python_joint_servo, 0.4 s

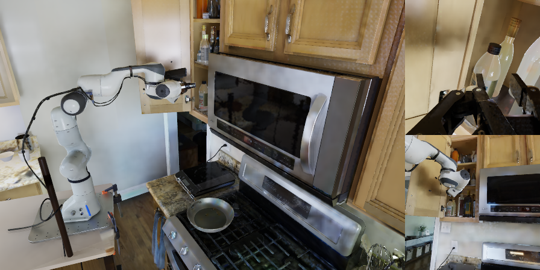R joints -14 -6 10 -102 86 126 76, 681 126 710, 65 75 -13, 76 -62 21, 37. Camera 237 -1375 1078, 30 86 -41, 94 -33 0
arm.servo_j([-0.251, -0.097, 0.182, -1.774, 1.509, 2.208, 1.320])
arm.gripper.move(0.037)

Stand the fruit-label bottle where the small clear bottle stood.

arm.servo_j([-0.211, 0.073, 0.230, -1.618, 1.595, 2.258, 1.412])
